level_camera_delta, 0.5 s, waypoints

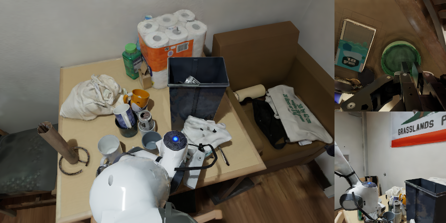R 14 889 287, -2 100 2, -37 1 -93, 13. Camera 919, 0 82 57, 100 0 0

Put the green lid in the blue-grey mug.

R511493505498500498501
